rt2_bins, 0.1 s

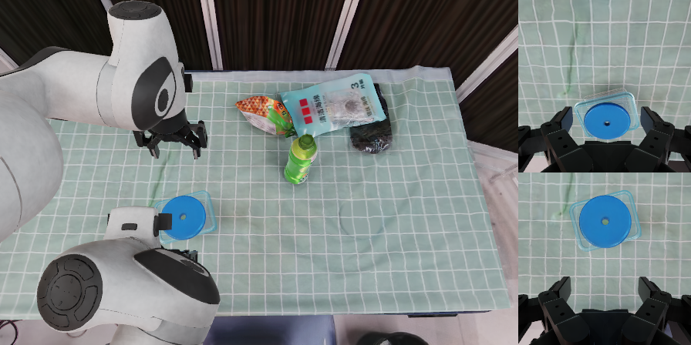R 257 168 193, 22 1 -98, 9 -100 1, 78. L 477 184 189, -21 1 -98, 8 -100 -3, 78. Camera 192 -10 842, 37 1 -93, 8 -100 2

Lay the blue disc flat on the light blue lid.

0 128 128 128 128 128 128 21 128 128 128 128 128 128 22
